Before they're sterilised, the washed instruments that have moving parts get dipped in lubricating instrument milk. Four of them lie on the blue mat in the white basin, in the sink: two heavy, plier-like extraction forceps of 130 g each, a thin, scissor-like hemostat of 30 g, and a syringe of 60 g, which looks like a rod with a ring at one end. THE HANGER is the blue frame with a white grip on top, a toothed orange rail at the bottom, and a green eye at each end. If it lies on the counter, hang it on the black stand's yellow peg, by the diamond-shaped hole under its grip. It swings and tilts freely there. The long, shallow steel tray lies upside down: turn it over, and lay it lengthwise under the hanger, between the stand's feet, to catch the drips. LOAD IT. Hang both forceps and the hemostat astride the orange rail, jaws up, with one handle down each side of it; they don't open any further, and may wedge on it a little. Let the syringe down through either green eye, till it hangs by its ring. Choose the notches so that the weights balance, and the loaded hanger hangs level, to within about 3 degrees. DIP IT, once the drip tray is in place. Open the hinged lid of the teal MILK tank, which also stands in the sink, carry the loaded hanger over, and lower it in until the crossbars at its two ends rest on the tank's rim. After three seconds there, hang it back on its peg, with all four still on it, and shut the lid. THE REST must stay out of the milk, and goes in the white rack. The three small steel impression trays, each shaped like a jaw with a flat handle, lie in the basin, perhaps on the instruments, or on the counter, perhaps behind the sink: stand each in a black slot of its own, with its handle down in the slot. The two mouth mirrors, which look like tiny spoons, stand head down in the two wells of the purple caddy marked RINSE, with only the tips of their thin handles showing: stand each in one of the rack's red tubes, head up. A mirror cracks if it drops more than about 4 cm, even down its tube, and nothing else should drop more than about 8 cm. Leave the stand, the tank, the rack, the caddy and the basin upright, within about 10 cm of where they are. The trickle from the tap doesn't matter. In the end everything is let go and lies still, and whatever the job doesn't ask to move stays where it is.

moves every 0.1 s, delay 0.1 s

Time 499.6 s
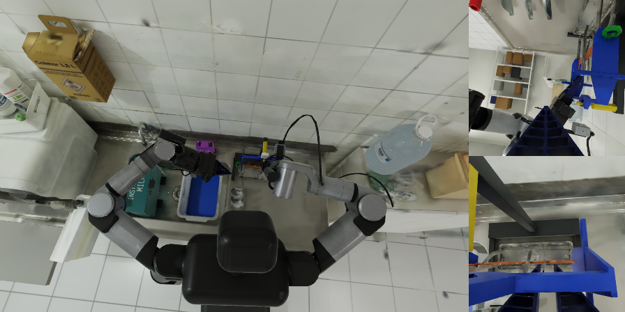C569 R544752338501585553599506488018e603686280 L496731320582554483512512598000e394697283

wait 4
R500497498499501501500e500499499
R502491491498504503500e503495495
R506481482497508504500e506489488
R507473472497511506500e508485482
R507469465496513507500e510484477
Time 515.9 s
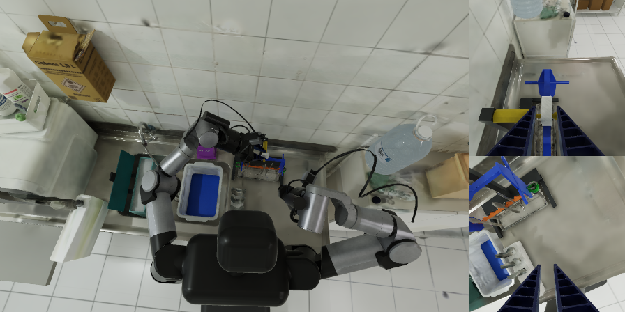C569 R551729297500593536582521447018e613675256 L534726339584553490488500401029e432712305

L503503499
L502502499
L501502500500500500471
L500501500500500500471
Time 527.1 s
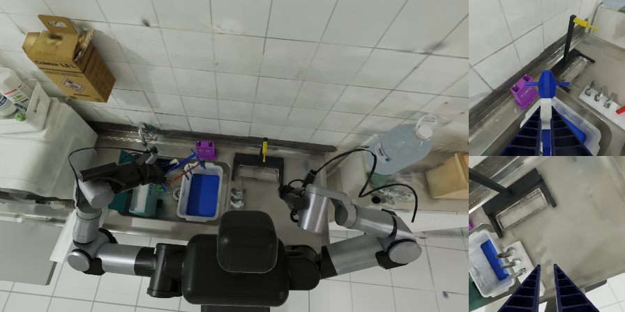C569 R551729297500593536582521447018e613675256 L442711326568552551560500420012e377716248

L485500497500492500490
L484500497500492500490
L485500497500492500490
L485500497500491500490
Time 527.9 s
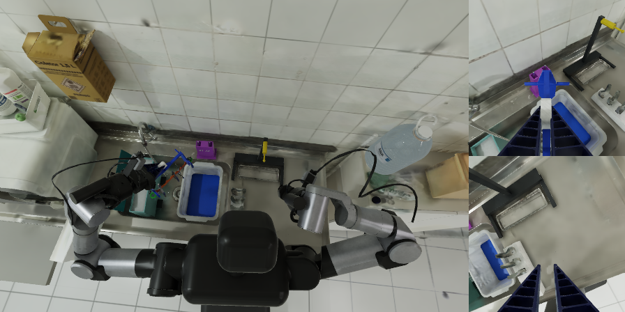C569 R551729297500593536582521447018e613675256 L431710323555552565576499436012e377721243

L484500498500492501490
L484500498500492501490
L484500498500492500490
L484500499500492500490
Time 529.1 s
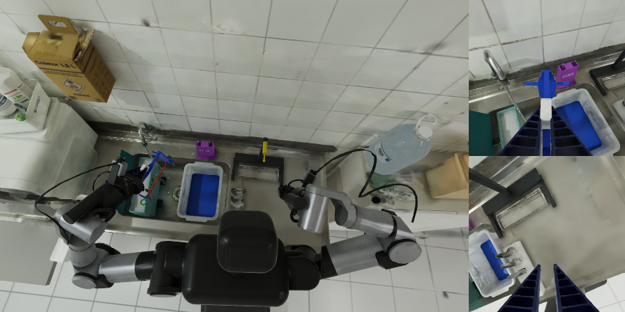C569 R551729297500593536582521447018e613675256 L414709321533552578592500461012e377723235

L482501501500492500490
L483502501500493500490e500498488
L486502501500494500490e500496487
L486503501499495500490
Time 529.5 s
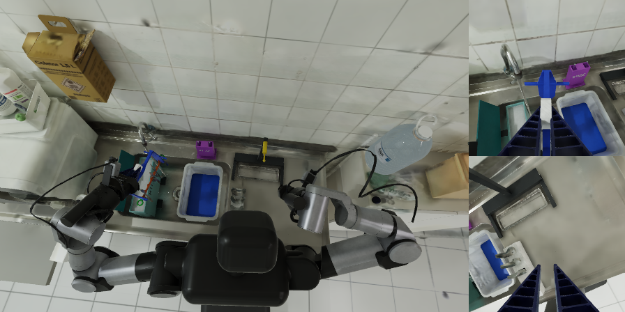C569 R551729297500593536582521447018e613675256 L408709321526552581595499470012e378723232

L485503502499495501490
L482503503500494500490
L482503503500494500490
L483502503500494500490
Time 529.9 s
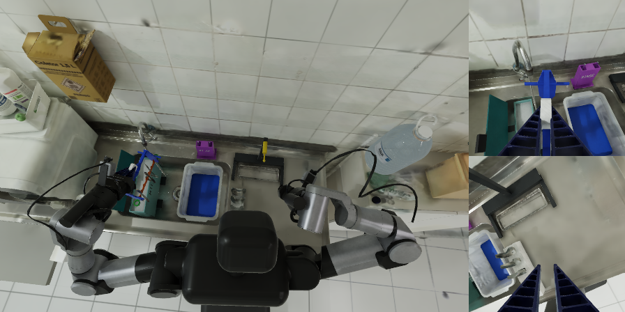C569 R551729297500593536582521447018e613675256 L402710322520552583597500476012e378723230

L489501502500496500490
L489502502499496499490
L486503503499495499490e500497493
L485503504500495500490e500497492
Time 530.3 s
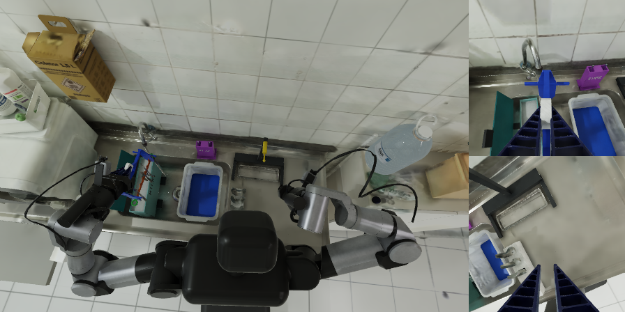C569 R551729297500593536582521447018e613675256 L398711323516552584598499482012e378723229

L486503503500496501490
L487503503500497500490
L488503503500497500490
L490503502499497500490
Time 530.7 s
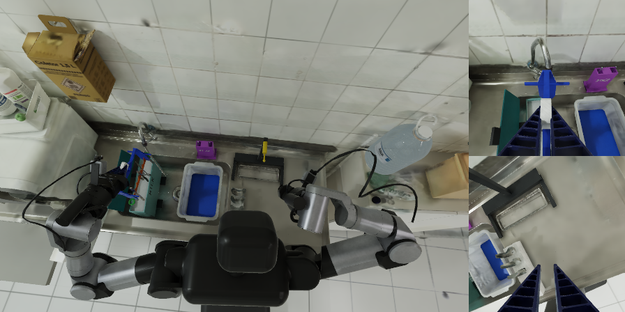C569 R551729297500593536582521447018e613675256 L394711324513552584599499485012e378723228

L491503502
L491503502499497500490
L491503502500497500490
L493502502
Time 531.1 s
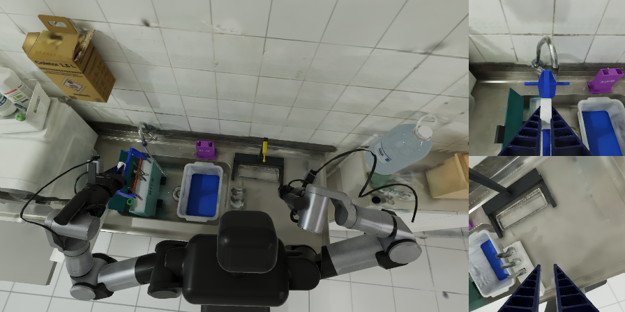C569 R551729297500593536582521447018e613675256 L391712325510552585599499489012e378723227

L493502502499498500490
L493502502
L493502501500498500490
L493503501
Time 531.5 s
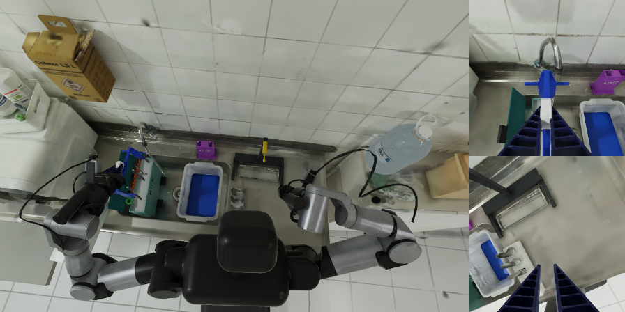C569 R551729297500593536582521447018e613675256 L389712325509552585600499490012e378723227

L494502501499498501490
L495502501
L495502501499498500490
L494503501
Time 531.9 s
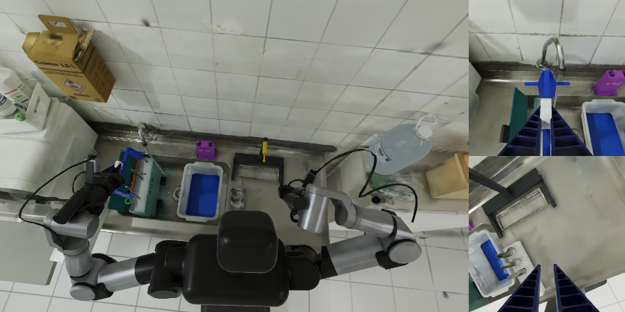C569 R551729297500593536582521447018e613675256 L388712326507552585600499492012e378723227

L494503501
L494502501500498500490
L494502501
L495502501
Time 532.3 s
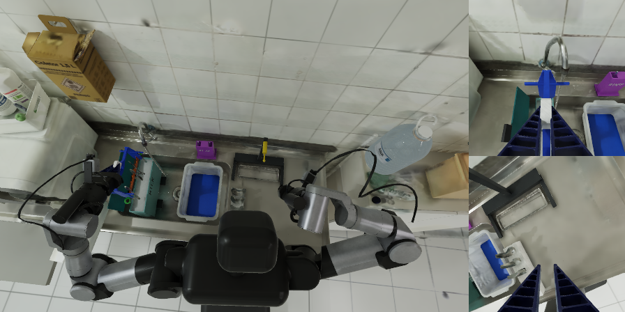C569 R551729297500593536582521447018e613675256 L387713326506552585600498494012e378723227

L494502501500498501490
L494502502
L497502501
L498502500
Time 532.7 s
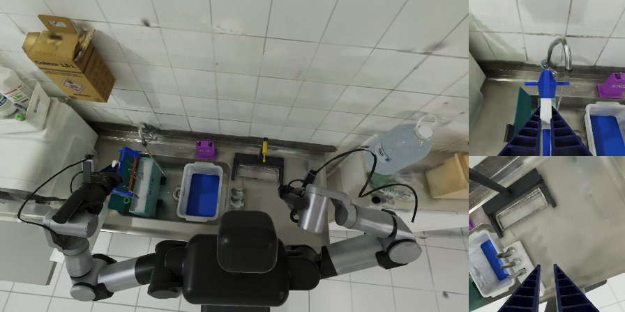C569 R551729297500593536582521447018e613675256 L386713326505552585600499495012e378723227

L498502500
L498502500
L498502500
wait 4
L504504499
L508508498
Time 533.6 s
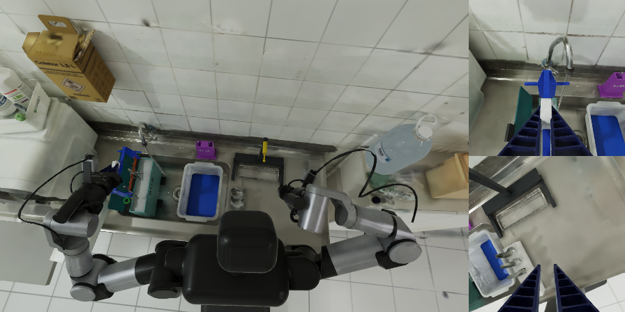C569 R551729297500593536582521447018e613675256 L386714326504552585600499495012e378724226

L507508498
L503509499
L502512500
L502514500
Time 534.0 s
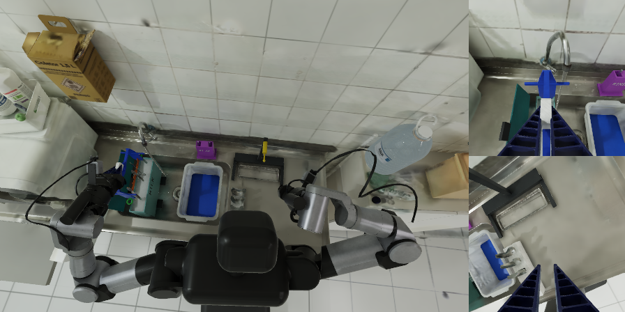C569 R551729297500593536582521447018e613675256 L387718326504552585600499496012e379727225

L501514500
L500514500
L501515500
L501514500
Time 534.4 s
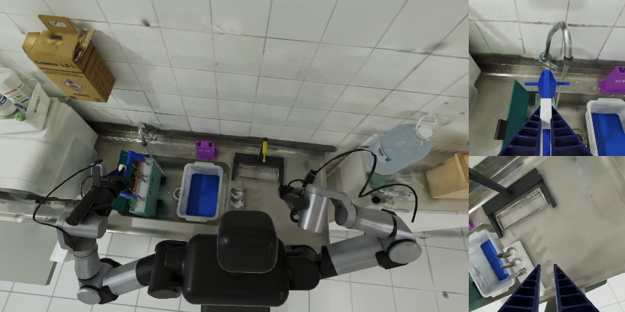C569 R551729297500593536582521447018e613675256 L388724326504552585600499496012e381731223

L500514500
L500514500
L500511500
L500511500
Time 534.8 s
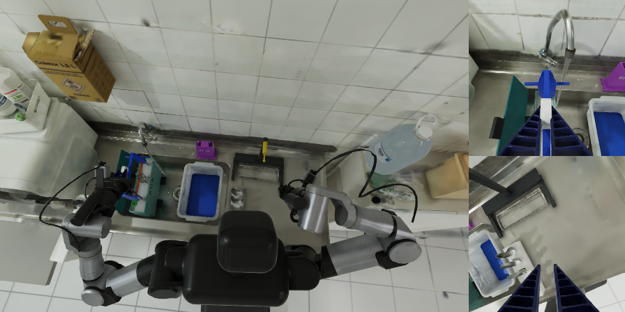C569 R551729297500593536582521447018e613675256 L387729326504552585600499496012e383735221

L499513500
L499515499
L500514500e506512500
L500514500e506512501
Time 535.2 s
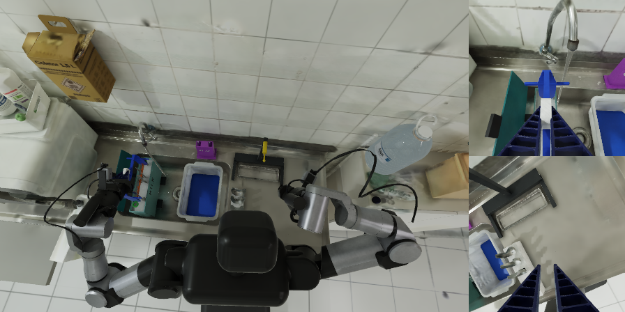C569 R551729297500593536582521447018e613675256 L387735325504552585600499496012e385738219

L501513500
L500513500
L500514500
L500515500
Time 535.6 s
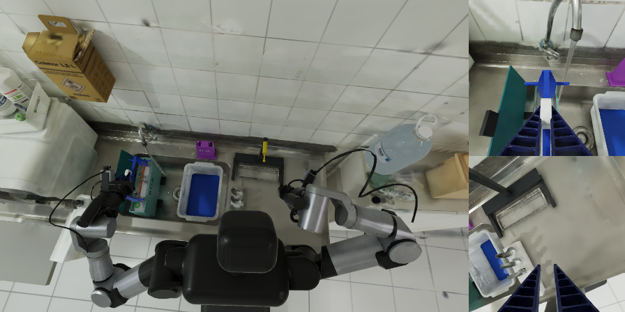C569 R551729297500593536582521447018e613675256 L386740325504552585600499496012e388743218

L501514500
L501514500
L501514500
L501508500
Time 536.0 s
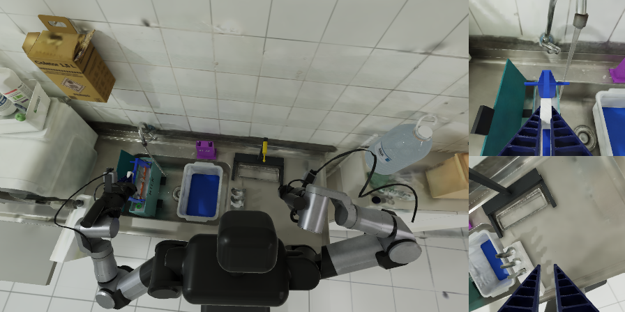C569 R551729297500593536582521447018e613675256 L386746325504552585600499496012e391746216

L501507500
L501508500
L502510500
L502509500
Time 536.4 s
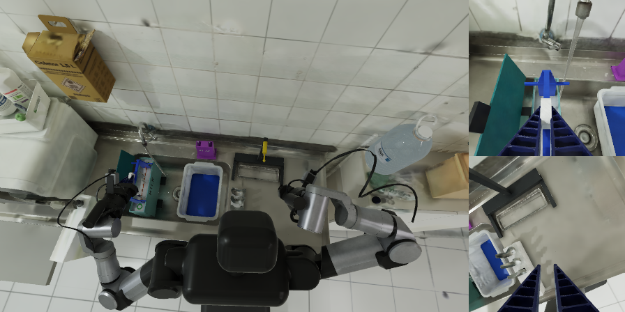C569 R551729297500593536582521447018e613675256 L386750326504552585600499496012e393748215

L501508500
L501507500
L501506500
L501506500
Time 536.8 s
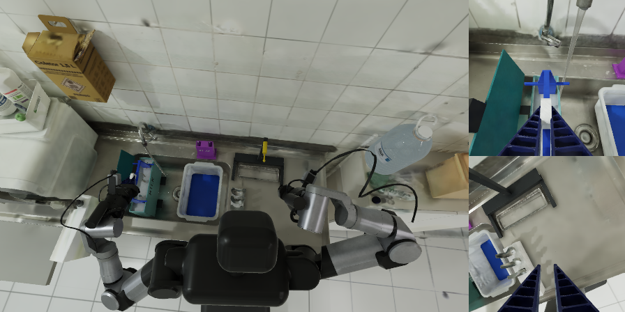C569 R551729297500593536582521447018e613675256 L387753325504552585600499496012e394750214

L500505500
L500505500
L500505500
L500504500
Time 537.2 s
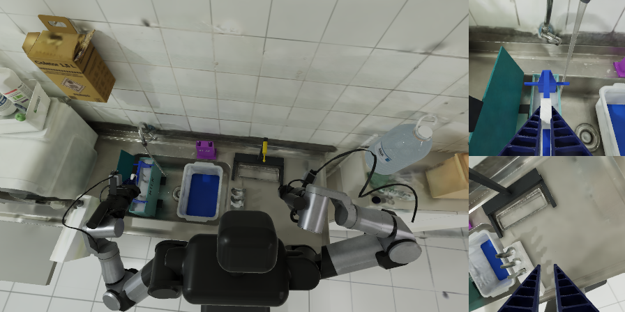C569 R551729297500593536582521447018e613675256 L387754325504552585600500495012e395751214

L500504500
L500504500
L500504500
L500503500
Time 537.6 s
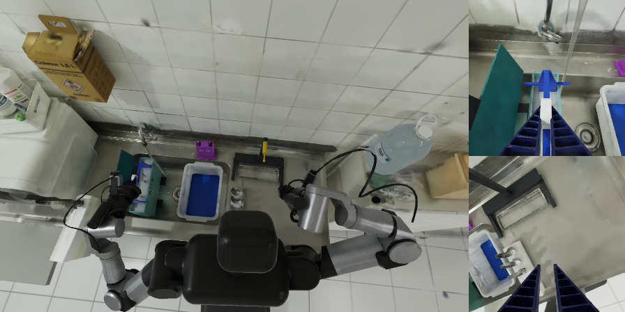C569 R551729297500593536582521447018e613675256 L387756326504552585600500495012e396751213

L500503500
L500504500
L500504500
L500504500
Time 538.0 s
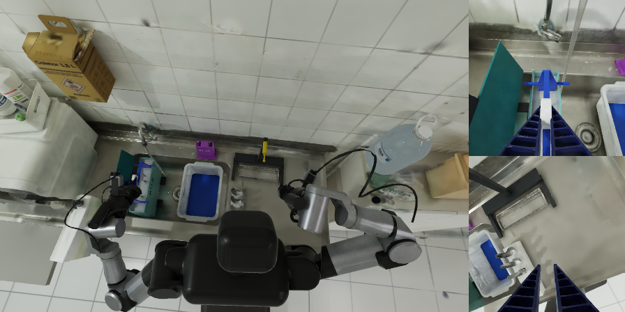C569 R551729297500593536582521447018e613675256 L387757325504552585600499495012e397752213

L500503500
L500503500
L500503500
L501502500
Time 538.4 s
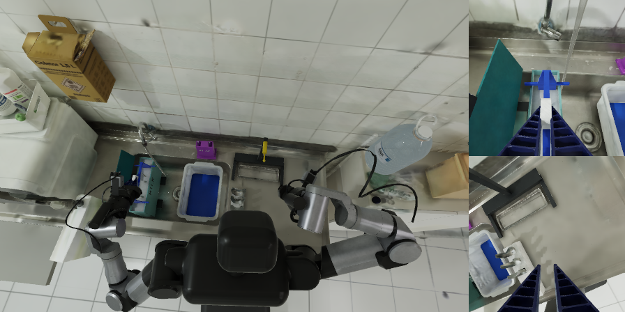C569 R551729297500593536582521447018e613675256 L387758326504552585600499495012e397752213

hold
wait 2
L500501500
L500503500
L500504500
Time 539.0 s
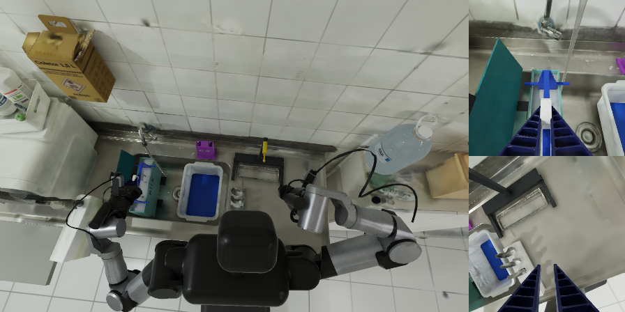C569 R551729297500593536582521447018e613675256 L387759326504552585600499495012e398753213

L500503500
L500503500
L499503500
L500504500
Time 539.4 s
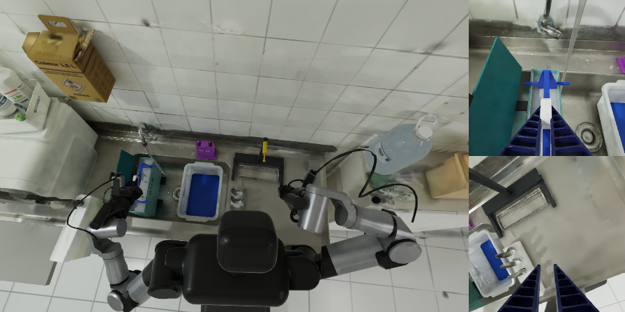C569 R551729297500593536582521447018e613675256 L387760326504552585600500495012e398753213

L500504500
L500506499
L500500500500500500490
hold
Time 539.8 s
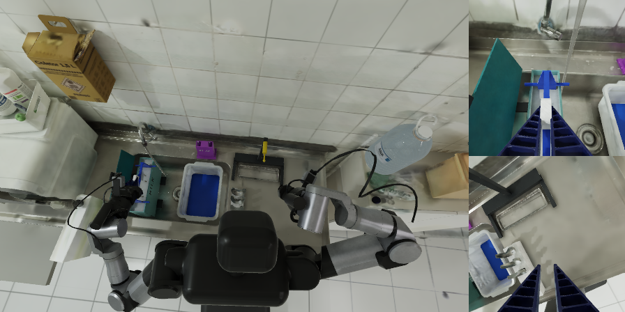C569 R551729297500593536582521447018e613675256 L387760326504551586600500495012e399753212

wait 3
L500501500500500500514
L500501500500500500513
L500501500500500500510
hold
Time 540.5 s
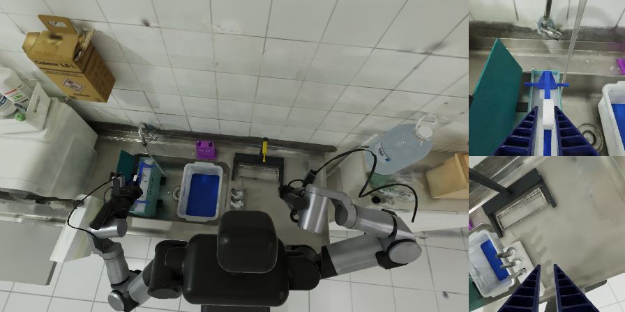C569 R551729297500593536582521447018e613675256 L387760326504551586600500495023e399753213

hold
hold
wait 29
L500500500500500500477
L500500500500500500477
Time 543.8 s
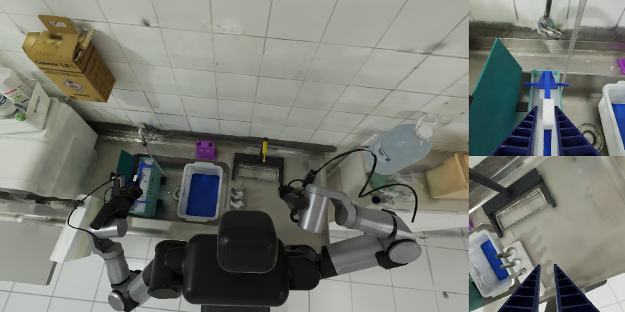C569 R551729297500593536582521447018e613675256 L387760326504551586600500495012e399754213

L500500500500500500489
L500500500500500500489
L500500500500500500489
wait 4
L500494499
L500489499499500500490
L500480499
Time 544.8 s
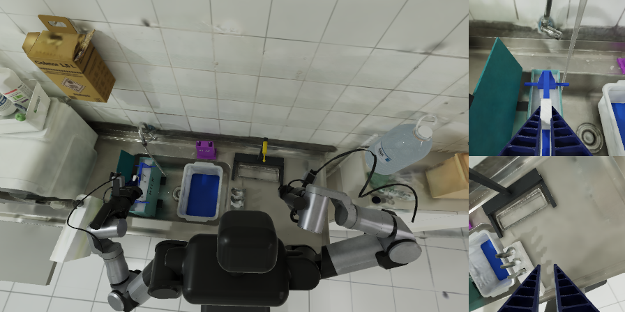C569 R551729297500593536582521447018e613675256 L386759325504553585600499496012e397752213

L500473500500501500490
L500467502
L499463502
L500460502
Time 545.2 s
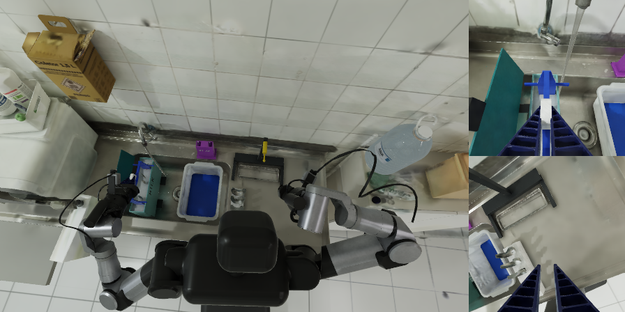C569 R551729297500593536582521447018e613675256 L387748325505554584600499495012e391746216

L500461502
L501461502
L502461501
L502461501e487481517
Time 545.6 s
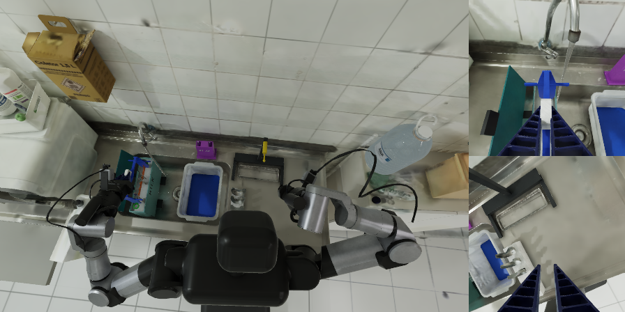C569 R551729297500593536582521447018e613675256 L387733325505554584600499495012e385738221

L502461501e488481518
L502460501
L501461500
L500461500
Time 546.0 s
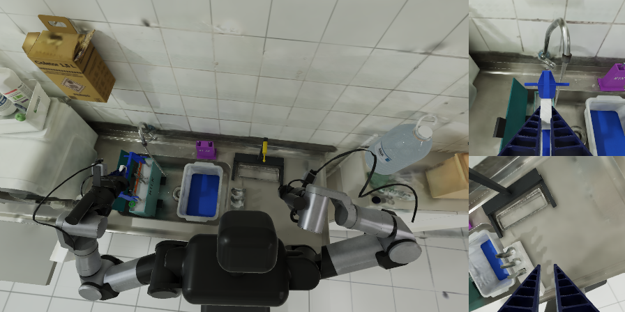C569 R551729297500593536582521447018e613675256 L388719325505554584600499495012e380729227

L500461500
L500475500
L500490501
L500497501
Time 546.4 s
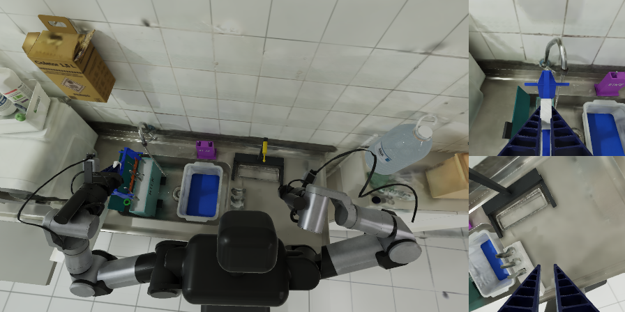C569 R551729297500593536582521447018e613675256 L388710325505553584600500495012e378722230

L500497501
L501497501
L501497501
L501497501
L501498500
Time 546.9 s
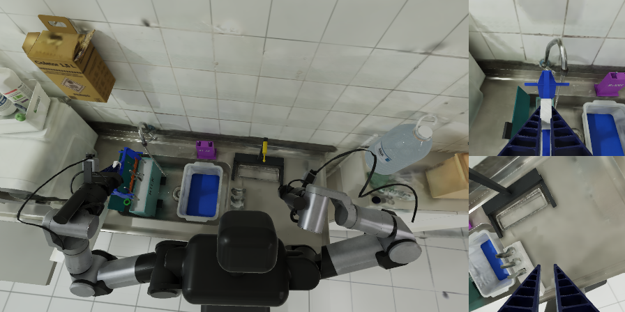C569 R551729297500593536582521447018e613675256 L388710325505553585600499495012e378722230

hold
hold
hold
hold
L511500500500503500490e500502504
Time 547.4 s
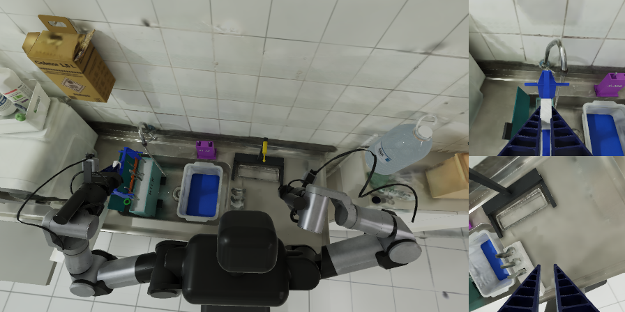C569 R551729297500593536582521447018e613675256 L388710325505553585600499495012e378722231

L538499499500512498490e500506514
L568500495500522498490e501511525
L585499488501528499490e503512533
L585500480501529501490e504510536
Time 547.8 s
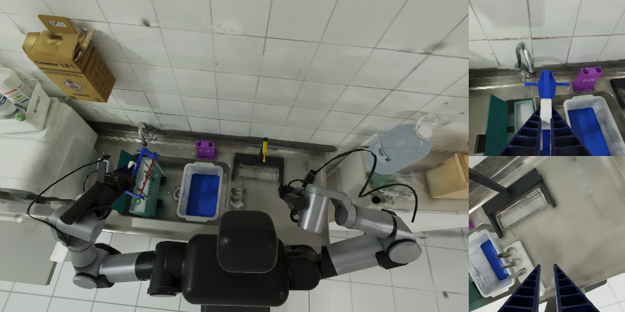C569 R551729297500593536582521447018e613675256 L413709322529552580595497468012e378725239

L569501477501525503490e505506533
L542501483501516503490e504503522
L516501493501506502490e502501509
L503501499
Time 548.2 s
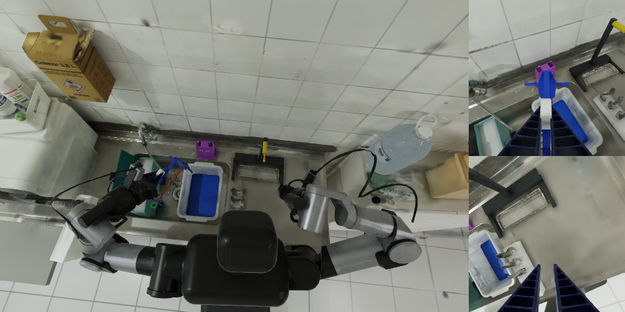C569 R551729297500593536582521447018e613675256 L432709316546552572584501445012e379727248

hold
hold
hold
hold
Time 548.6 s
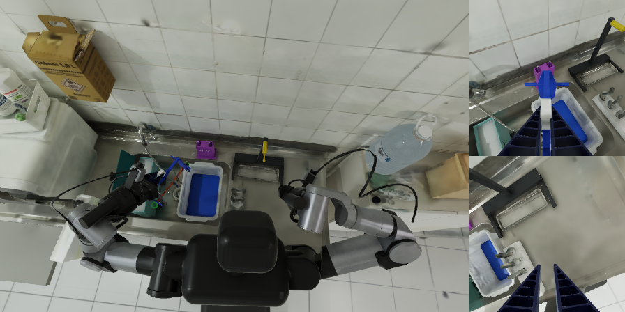C569 R551729297500593536582521447018e613675256 L432709316546552572584501446012e379727249

hold
L501500501499501500490e500500501
L506499501499503499490e501499504
L513498502500506499490e501499508
L521496502501510499490e502499512
L527494502501513498490e503497516
